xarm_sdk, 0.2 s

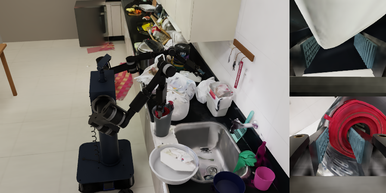R 411 -409 418, 3 3 -100, 47 88 4, 32. L 920 256 277, 80 -19 -57, 32 94 13, 51. Base. Head -24 33. Camera 132 -1681 1433, 11 82 -56, 99 -14 0
right.set_servo_cartesian([410.8, -408.7, 417.6, 177.6, 0.4, 151.8])
right.set_gripper_position(319)
left.set_servo_cartesian([919.6, 256.2, 277.5, 167.1, 53.9, 150.6])
left.set_gripper_position(517)
base.move(0.0, 0.0, 0.0)
head.move(-23.9, 32.8)

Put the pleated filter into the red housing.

right.set_servo_cartesian([411.0, -408.4, 417.4, 177.7, 0.5, 151.8])
right.set_gripper_position(453)
left.set_servo_cartesian([917.1, 254.0, 276.1, 167.1, 53.7, 150.7])
left.set_gripper_position(538)
